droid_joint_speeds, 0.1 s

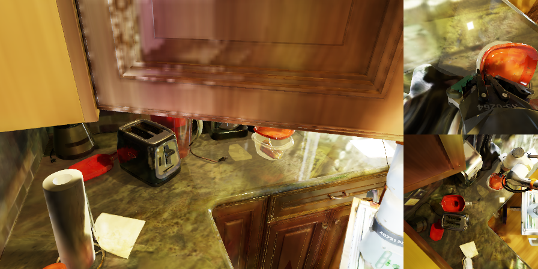R joints -17 6 -21 -119 2 127 -25, 451 -344 137, -3 -1 -100, 24 97 -2, 10. Camera 175 780 678, 47 -74 -48, -84 -54 0

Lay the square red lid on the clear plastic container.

[-0.01, 0.07, 0.00, -0.02, 0.04, 0.07, -0.04, 1.00]
